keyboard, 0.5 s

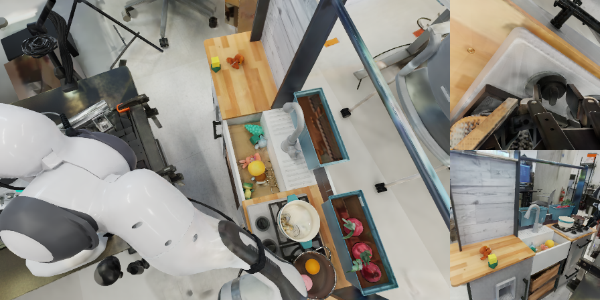R 150 850 -127, 27 91 31, -76 0 65, 33. Camera 883, 0 95 32, 100 0 0

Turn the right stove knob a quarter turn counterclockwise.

> z12
